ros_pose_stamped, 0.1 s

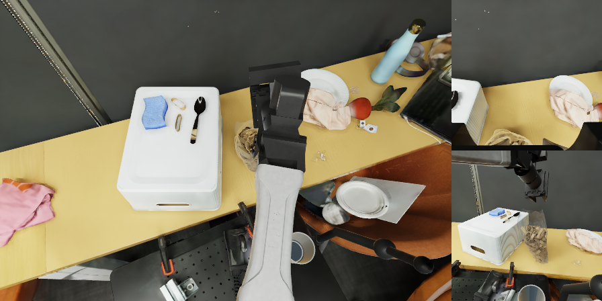R 503 -165 307, 87 -17 -47, -11 -98 15, 43. Camera 150 0 827, 45 -7 -89, -15 -99 0
pose: {position: {x: 0.5031, y: -0.1652, z: 0.3073}, orientation: {x: 0.858, y: -0.009, z: 0.506, w: 0.091}}
gripper: {position: 0.0426}

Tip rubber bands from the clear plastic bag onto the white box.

pose: {position: {x: 0.4930, y: -0.1753, z: 0.3011}, orientation: {x: 0.845, y: 0.047, z: 0.527, w: 0.083}}
gripper: {position: 0.0421}
